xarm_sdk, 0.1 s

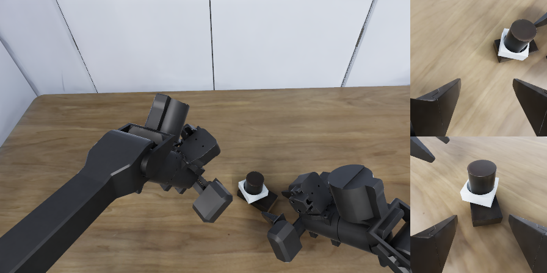R 215 -36 35, 55 62 -56, 72 -69 -5, 65. L 248 103 73, 35 -44 -82, -78 -62 0, 64. Camera -62 65 551, 67 8 -74, 4 -100 -6
right.set_servo_cartesian([215.2, -36.5, 34.5, -174.5, -55.8, 41.8])
right.set_gripper_position(639)
left.set_servo_cartesian([247.7, 102.6, 73.3, 179.9, -34.6, -51.4])
left.set_gripper_position(634)

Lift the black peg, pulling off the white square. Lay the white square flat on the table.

right.set_servo_cartesian([214.3, -45.4, 29.6, -179.9, -61.5, 52.6])
right.set_gripper_position(640)
left.set_servo_cartesian([248.8, 88.8, 71.3, 180.3, -34.8, -54.1])
left.set_gripper_position(636)
